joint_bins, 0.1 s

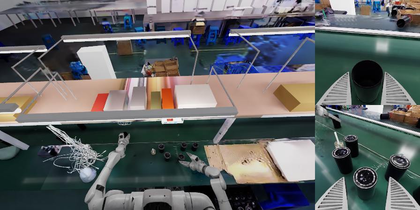R joints -118 -28 32 -143 13 -40 49, 360 -233 111, 58 51 -63, 66 -75 1, 98. L joints 71 46 11 -108 -67 35 38, 631 367 65, 78 14 -60, 17 -99 0, 78. Camera -46 -21 1320, 66 1 -75, -2 -100 -3

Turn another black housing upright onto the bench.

127 128 133 125 130 125 130 211 128 128 128 128 128 128 127 79
